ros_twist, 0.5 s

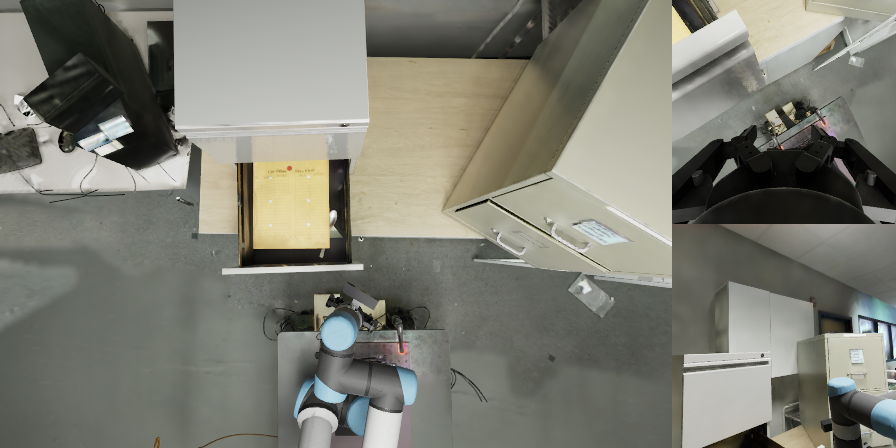R 310 36 295, 3 -17 -99, -50 -86 13, 85. Camera 473 91 1502, 6 0 -100, -1 -100 0

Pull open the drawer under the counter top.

twist: {linear: {x: -0.015, y: 0.174, z: -0.217}, angular: {x: -0.56, y: 0.10, z: 0.82}}
gripper: {position: 0.063}
